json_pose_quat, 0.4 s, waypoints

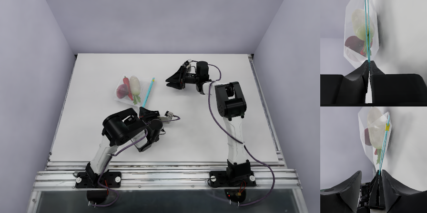R 495 -25 90, 24 96 -16, -1 -17 -99, 36. L 351 116 44, 98 13 -15, -12 -22 -97, 3. Camera -170 29 967, 50 -1 -86, -1 -100 0
{"right": {"position": [0.495, -0.025, 0.090], "rotation": [0.640, -0.758, 0.085, -0.090], "gripper": 0.036}, "left": {"position": [0.351, 0.116, 0.044], "rotation": [0.446, -0.617, 0.440, -0.477], "gripper": 0.003}}

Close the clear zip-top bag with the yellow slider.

{"right": {"position": [0.519, -0.042, 0.068], "rotation": [0.621, -0.780, 0.074, -0.025], "gripper": 0.024}, "left": {"position": [0.346, 0.099, 0.050], "rotation": [0.439, -0.611, 0.440, -0.490], "gripper": 0.000}}
